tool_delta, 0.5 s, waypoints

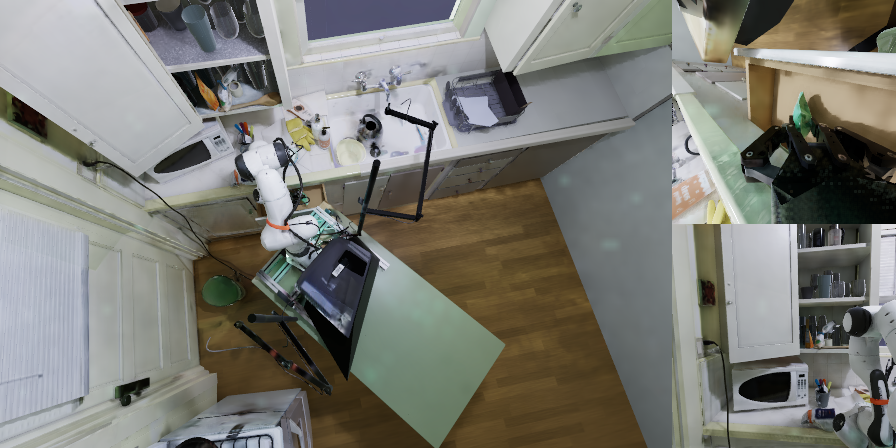R -209 1808 678, 61 75 25, -71 66 -25, 31. Camera 1689, 0 96 27, 100 0 0

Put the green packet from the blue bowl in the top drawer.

R512513501497503499469
